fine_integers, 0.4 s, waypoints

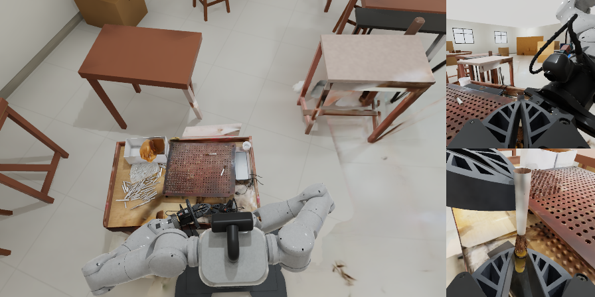R 245 90 59, 45 76 -46, 86 -51 0, 11. L 239 97 137, 41 -91 -7, -91 -41 -2, 6. Camera -95 13 1379, 46 1 -89, -3 -100 -2
24485,8997,5897,-20177,-11422,-12241,1141,23886,9744,13704,15684,-10361,14757,603

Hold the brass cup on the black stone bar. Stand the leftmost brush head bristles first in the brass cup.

24488,8992,5898,-20173,-11423,-12237,0,24092,9983,11875,15685,-10357,14806,0
